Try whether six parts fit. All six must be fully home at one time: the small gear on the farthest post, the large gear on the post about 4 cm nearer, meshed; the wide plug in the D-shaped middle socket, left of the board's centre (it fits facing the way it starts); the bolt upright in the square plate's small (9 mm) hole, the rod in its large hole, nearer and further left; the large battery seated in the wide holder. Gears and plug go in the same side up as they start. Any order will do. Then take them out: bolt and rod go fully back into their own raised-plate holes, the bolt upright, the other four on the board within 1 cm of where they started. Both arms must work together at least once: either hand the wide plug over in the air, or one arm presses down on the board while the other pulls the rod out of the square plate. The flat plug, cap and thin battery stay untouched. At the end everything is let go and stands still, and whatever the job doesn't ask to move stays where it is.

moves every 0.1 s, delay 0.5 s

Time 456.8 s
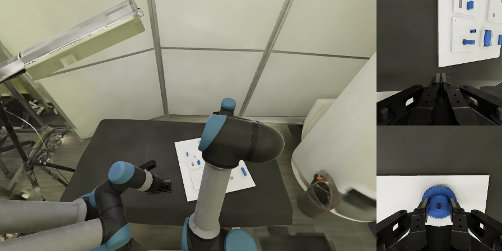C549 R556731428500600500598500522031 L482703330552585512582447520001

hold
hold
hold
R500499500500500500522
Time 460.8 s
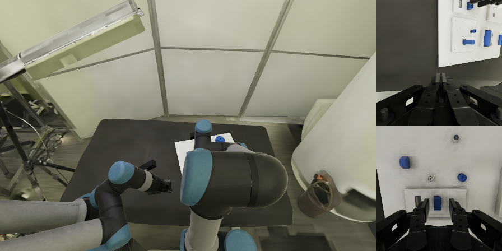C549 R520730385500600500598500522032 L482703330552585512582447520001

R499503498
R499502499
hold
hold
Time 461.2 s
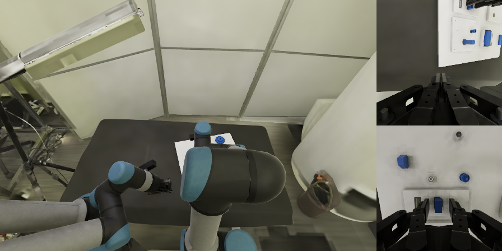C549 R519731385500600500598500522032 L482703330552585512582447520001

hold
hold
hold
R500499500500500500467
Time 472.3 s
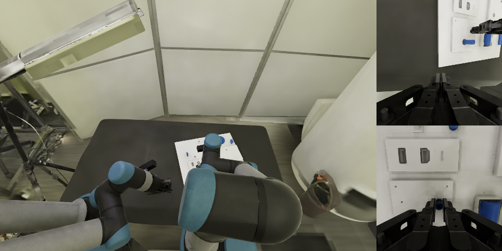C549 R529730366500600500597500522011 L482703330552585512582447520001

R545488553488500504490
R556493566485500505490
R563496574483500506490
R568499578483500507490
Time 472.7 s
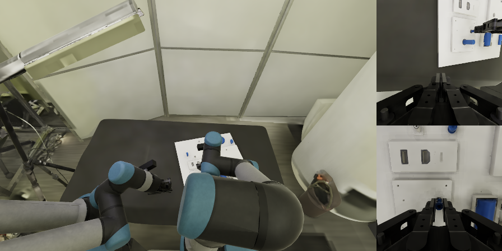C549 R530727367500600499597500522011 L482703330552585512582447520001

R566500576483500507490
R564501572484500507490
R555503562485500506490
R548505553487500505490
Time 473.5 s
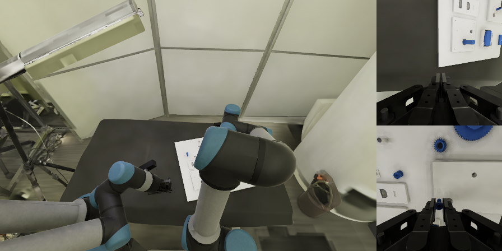C549 R555723398492597475597514521011 L482703330552585512582447520001

R505506506
R503504503
R502503502
R501502501
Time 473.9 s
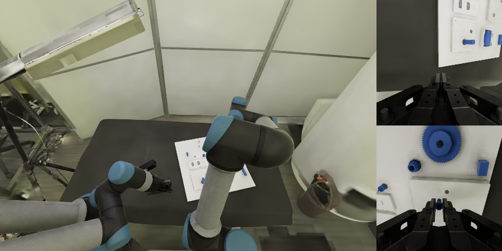C549 R563725407489594468596518520011 L482703330552585512582447520001

hold
hold
hold
hold
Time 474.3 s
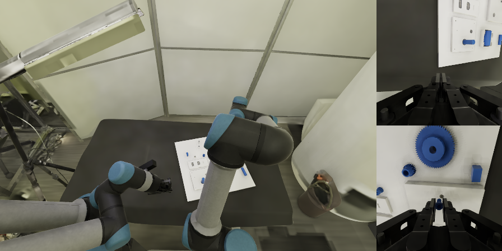C549 R564726408489594468596518519011 L482703330552585512582447520001

hold
R500501500
R500502500501501500490
R500503500
R500504500
R500503499
R500503499
R500503500
R500502500
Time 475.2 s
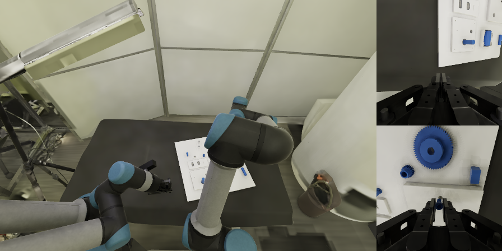C549 R564727409489594468597518519011 L482703330552585512582447520001

R500502501
R500502502
R500502502
R500502502
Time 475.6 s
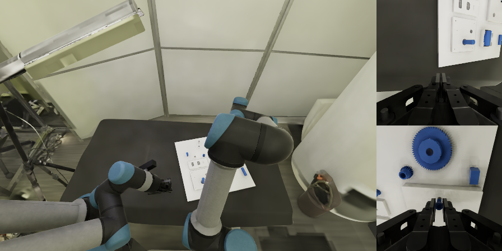C549 R564727409489594469597517519011 L482703330552585512582447520001

R500501500503500499490
R499501499507500498490
R499501498510500496490
R499500498513500495490
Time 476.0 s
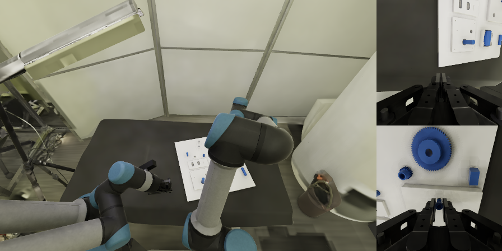C549 R565728409489594469597517519011 L482703330552585512582447520001

R499500497515500495490
R499499497517500494490
R499500496517500494490
R499500496517500494490
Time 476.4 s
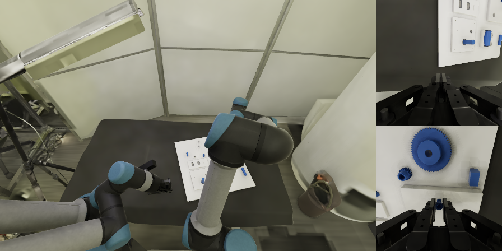C549 R564728409490595471597516520011 L482703330552585512582447520001

R499500496516500494490
R499500496515500495490
R499500497512500496490
R499500497509500497490
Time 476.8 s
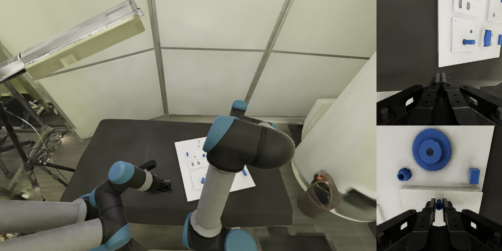C549 R564729408494598483597510521011 L482703330552585512582447520001

R499501498506500498490
R499502498503500499490
R499503499
R499504499
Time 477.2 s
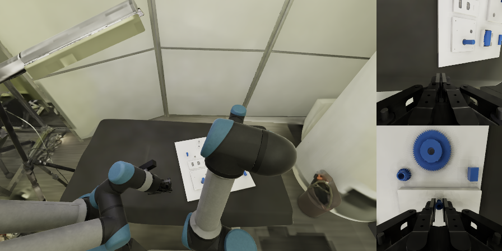C549 R564729407498600496598502522011 L482703330552585512582447520001

R499503499
R499503499
R499502499
R499502499
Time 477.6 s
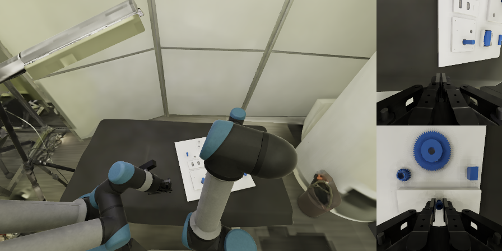C549 R564730407500600501598500522011 L482703330552585512582447520001

hold
hold
hold
hold
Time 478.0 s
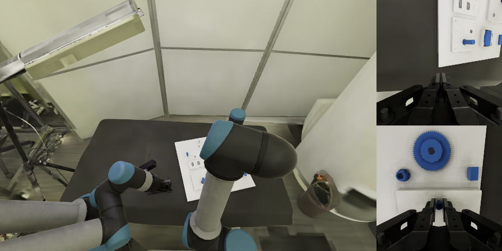C549 R564730407500600501598500522011 L482703330552585512582447520001

R500500499500500500523 L504504501
R500500499500500500523 L509508502
R500492500500500500523 L524520506
R500484500500500500523 L537531509
R496465496500500500515 L550543512500501500499
R493447492 L559551515
R477448473 L558552514
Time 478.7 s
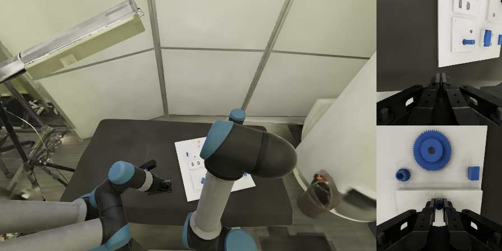C549 R564731407500600501598500522011 L482703330552585512582447520001

R462455455 L555550514
R447469436 L544546511
R437481423 L535543509
R431490415 L525540506
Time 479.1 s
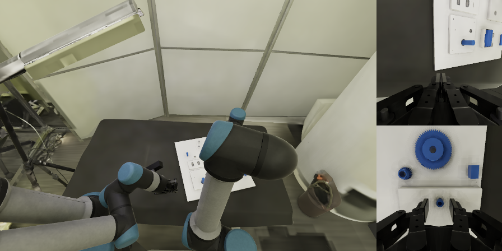C549 R563727406500600500598500522034 L491711333552585512582447519001

R428495411 L518539504
R429497413500500499500 L511532502
R432498416 L507526501
R442501428 L504517501
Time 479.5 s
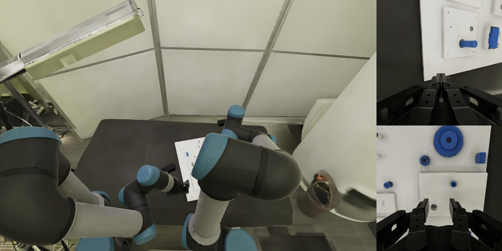C549 R554717394500600500598500522034 L503723336552585512583447519001

R451504438 L502510501
R463513453 L502505501
R472521464 L501503500
R482530477 L501501500
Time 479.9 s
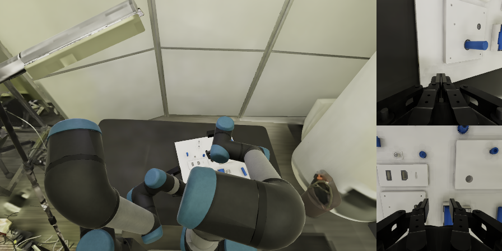C549 R537716373500600500598500522034 L507731337552585512583447519001

R489537486
R494535493
R497531497
R499522499
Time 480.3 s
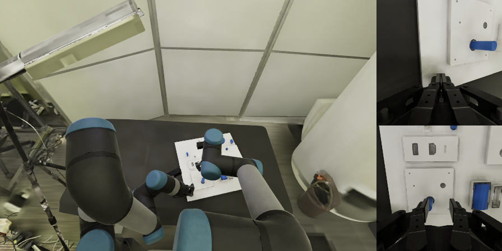C549 R526718358500600500598500522034 L508734337552585512583447519001

R499513500
R500507501
R500503501
hold
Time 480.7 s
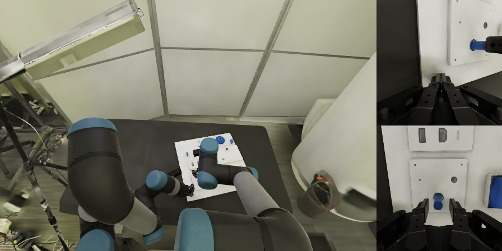C549 R524726355500600500598500522034 L508734337552585512583447519001

hold
hold
hold
L500501500
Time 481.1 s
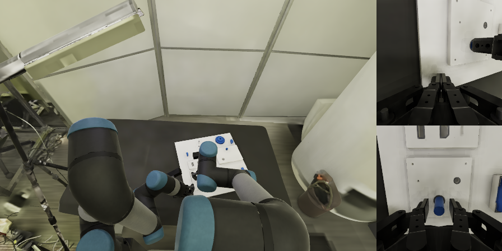C549 R524730355500600500598500522034 L508734337552585512582447519001

L500502500
L500502500
hold
hold
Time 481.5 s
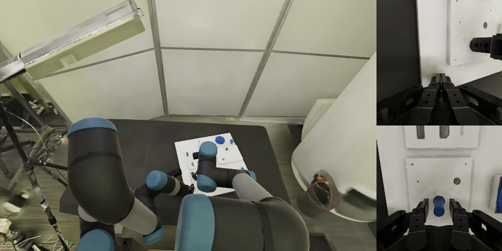C549 R524730355501600500598499522034 L508734337552585512582447519001

hold
hold
L500501500
L500502500
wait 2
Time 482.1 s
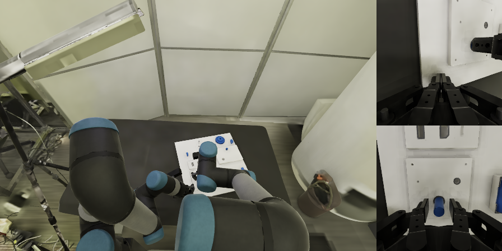C549 R524730355501600500598499522034 L508734337552585512582447519001

hold
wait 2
R500500500500500500466
R500500500500500500466
R500500500500500500466
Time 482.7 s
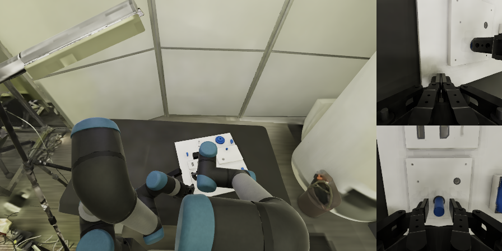C549 R524730355501600500598499522034 L508735337552584512582446519001

hold
R500500500500500500479
R500500500500500500485
R500500500500500500485
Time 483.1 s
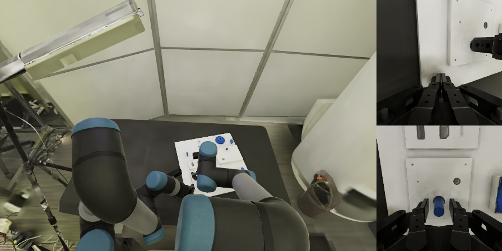C549 R524730355501600500598499522034 L508735337552584512582446519001

R500500500500500500485
hold
hold
hold
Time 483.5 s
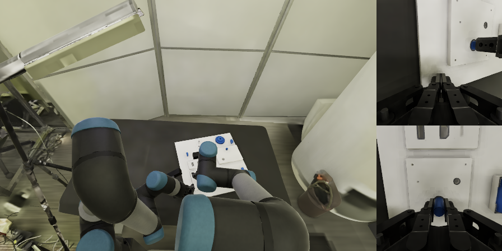C549 R524730355501600500598499522015 L508735337552584512582446519001

hold
R500497501
R500494501
R500491501
R500488501
R505482507
R511476513
R528478530493500502490
R543483546487500504490
R558489561482500506490
R568494571479500507490
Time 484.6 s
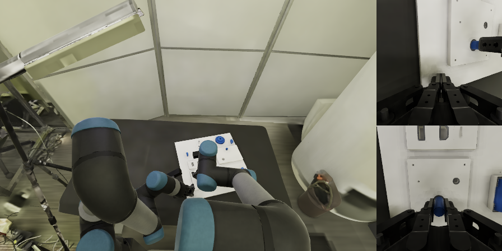C549 R524727355501600500598499522015 L508735337552584512582446519001

R571498573479500508490
R572500573480500507490
R564504564482500507490
R556507555484500506490
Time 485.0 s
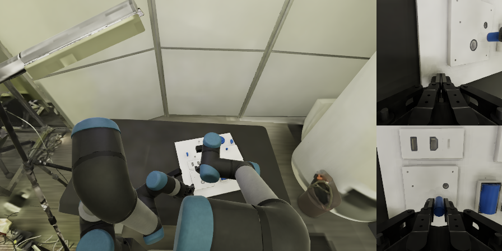C549 R530722363499600494598502522015 L508735337552584512582446519001

R541511540488500504490
R529515528492500503490
R518513516495500501490
R510510509
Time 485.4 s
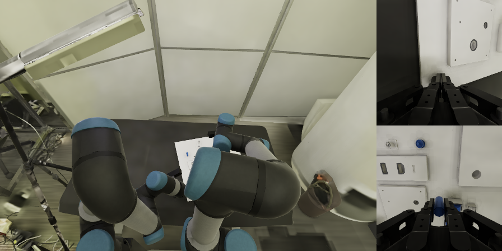C549 R546721381494597477597511521015 L508735337552584512582446519001

R506507504
R503504501
R502503500
R502503500
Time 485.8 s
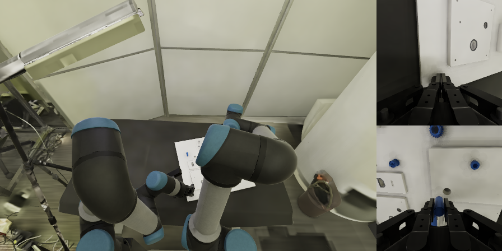C549 R555723391491594468597516519015 L508735337552584512582446519001

R501502500
hold
hold
hold
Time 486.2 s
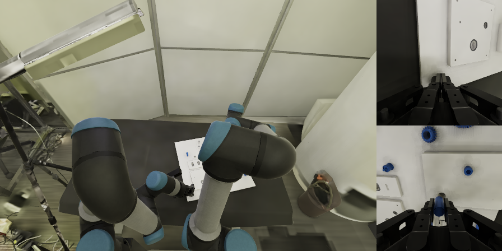C549 R556725392491594467597516519015 L508735337552584512582446519001

hold
hold
R500501499501500500490
R500503499502500500490
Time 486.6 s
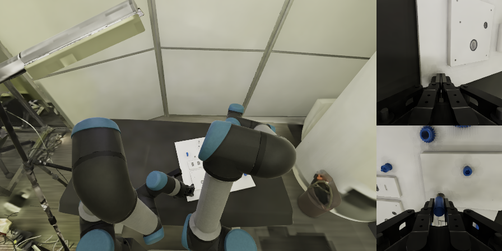C549 R557725392491594467597516519015 L508735337552584512582446519001

R500504499
R500504499
R500503500
R500502500
R500502501
R500502501
R500502502
R500502503
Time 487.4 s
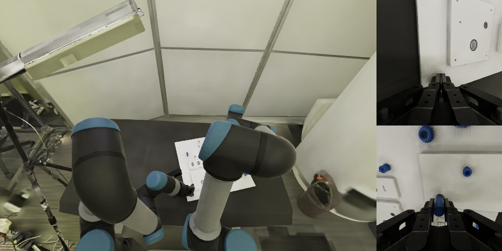C549 R557726392491594468597516520015 L508735337552584512582446519001

R500501503
R500501502
R500501501504501499490
R499501499508500498490
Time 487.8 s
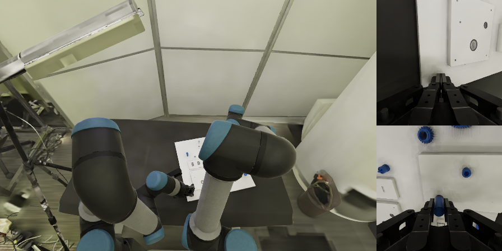C549 R557727392491594468597516520015 L508735337552584512582446519001

R499501497512500496490
R499501496516500495490
R498501495518500494490
R498501495520500494490
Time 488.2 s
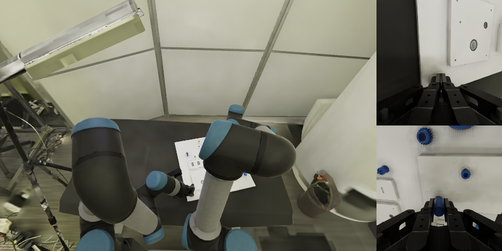C549 R557727393491594468597516520015 L508735337552584512582446519001

R498501495519500494490
R498501495518500494490
R499501495516500495490
R499501496513500496490
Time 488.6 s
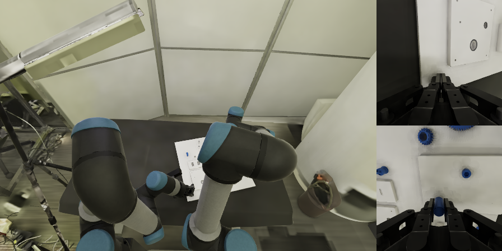C549 R557728392494597478597511521015 L508735337552584512582446519001

R499502497509500497490
R499503498506500499490
R499504498503500499490
R499504499
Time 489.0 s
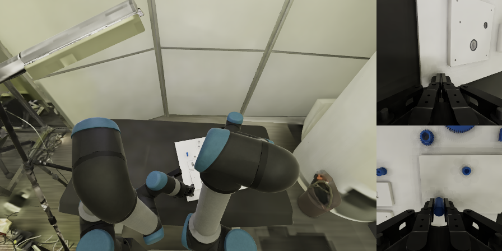C549 R557728391498600493597503522015 L508735337552584512582446519001

R499503499
R499502499
R499502499
hold
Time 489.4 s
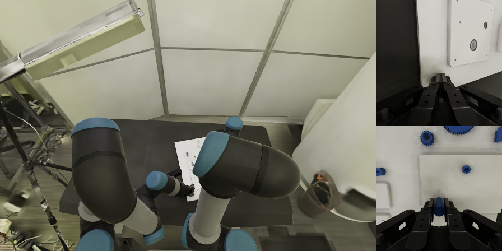C549 R556729390500600500597500522015 L508735337552584512582446519001

hold
hold
hold
hold
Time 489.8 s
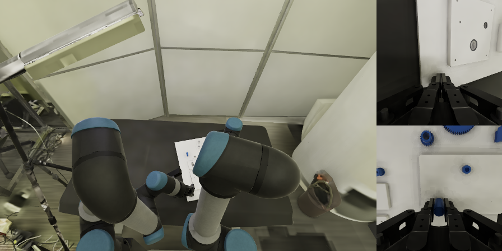C549 R557730390500600501597499522015 L508735337552584512582446519001

R499501499500500500523 L499494500
R499501499500500500523 L499487500
R499494499500500500523 L495473499
R499487499500500500523 L491461498
R498476492500500500540 L476452494500501500540
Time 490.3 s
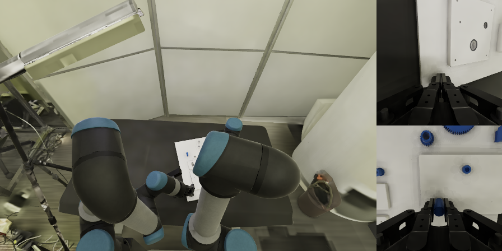C549 R556730390500600501597499522015 L508735337552584512582446519001

R497466486500500500540 L462446491500501500540
R497469483500517500538 L446443487500501500540
R497476481500534500538 L435442484500500500540
R496485477500550500526 L434447483500500501540
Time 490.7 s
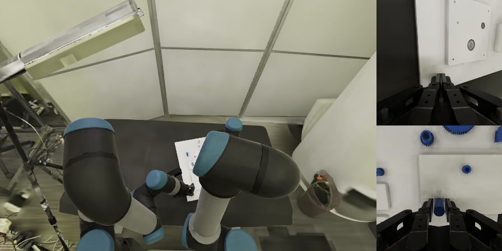C549 R556729390500600501598499522036 L508731337552585512582447519001

R495491474500561500512 L437453484500500501540
R494495469500567500500 L449464487499500501540
R494497465500569500500 L460474490499500500540
R494498464500570501500 L473484493499500500530
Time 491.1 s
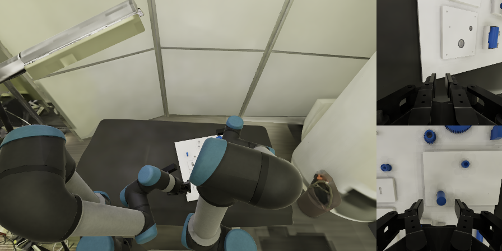C549 R556723387500600501599499516064 L499717335552584512582446518031

R494499464500571501500 L483491495500500500515
R494501468500570500500 L490496497
R494502471500570500500 L494499498
R494506474500559500500 L496501499
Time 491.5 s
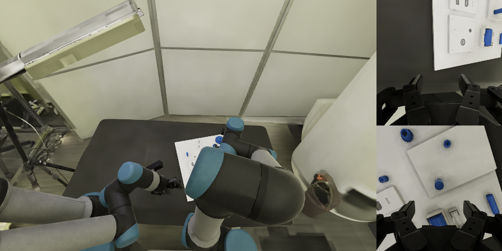C549 R555721381501600500594499466076 L486706331552585512583447518070

R495509475501548500500 L497501499
R496517478501532500500 L498502499
R497524481501519500500 L498501499
R498525487500510500500
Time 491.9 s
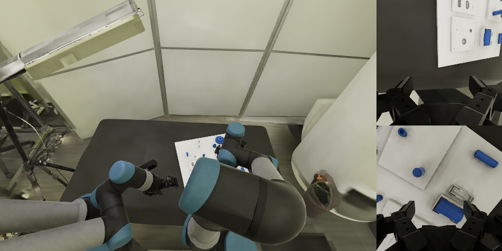C549 R554721373500600500559499420076 L482703330552584512582446518085

R498524492500505500500
R499518496
R499511498
R500506499
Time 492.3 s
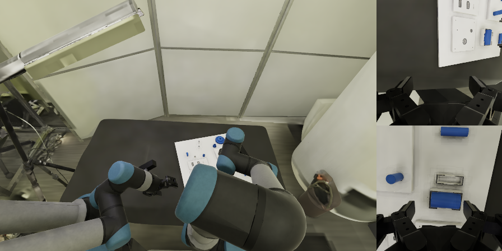C549 R552724367501600500526500403076 L481704330552585512583447518085

R500503499
hold
hold
hold
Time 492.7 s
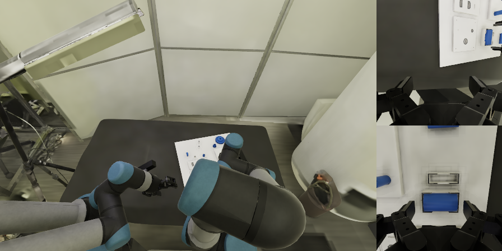C549 R552729365501600500522500402076 L481704330552585512583447518085

hold
hold
R500500500500500500460
R500500500500500500460
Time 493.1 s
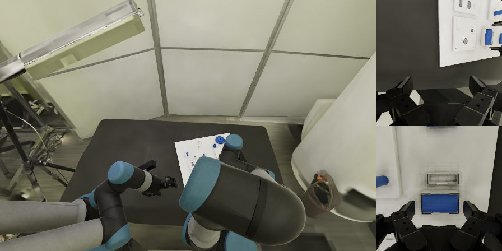C549 R552730365501600500522500402076 L481704330552585512583447518085

R500500500500500500460
hold
R500500500500500500460
R500498500500500500460
R500498500500500500460
R500498500500500500460
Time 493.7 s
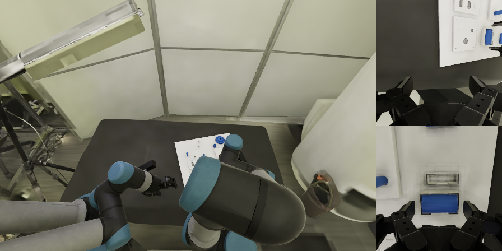C549 R552730365501600500522500402063 L481704330552585512583447518085

R500498500
hold
hold
hold
